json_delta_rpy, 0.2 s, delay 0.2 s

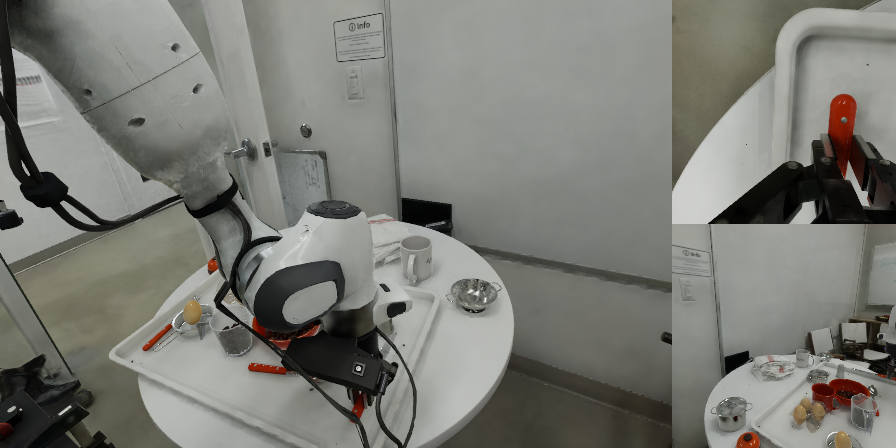R 473 -268 65, 0 0 -100, -13 99 0, 15. Camera 133 -518 585, 73 53 -43, 53 -84 -13

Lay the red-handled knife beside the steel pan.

{"arm": {"position": {"x": -0.2, "y": 0.2, "z": -0.4}, "rotation": {"roll": 0.0, "pitch": 0.0, "yaw": 0.1}, "grip": 0.00}}
